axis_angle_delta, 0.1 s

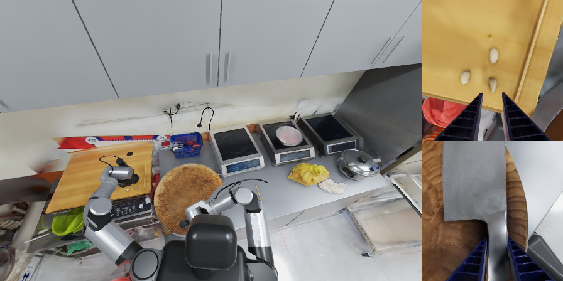R 295 -10 134, 39 -26 -88, -57 -82 0, 31. L 464 526 168, 27 15 -95, 50 -87 0, 30. Camera -41 -24 1239, 66 3 -75, 5 -100 1

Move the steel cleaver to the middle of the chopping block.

right position: -0.1 -0.2 0.0; rotation: -0.93 0.19 0.30 0.1; gripper: 0.0
left position: 0.0 0.0 0.0; rotation: 0.22 0.97 0.06 0.1; gripper: 3.1
